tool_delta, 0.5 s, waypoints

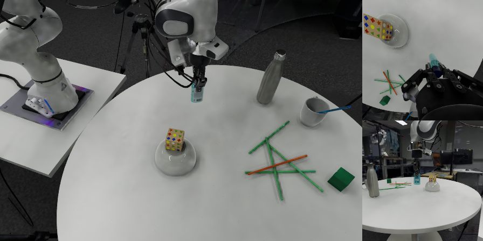R 62 627 697, 0 100 0, -15 0 99, 30. Camera 800, 0 76 65, 100 0 0

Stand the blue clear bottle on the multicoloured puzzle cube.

R595348428500500525470
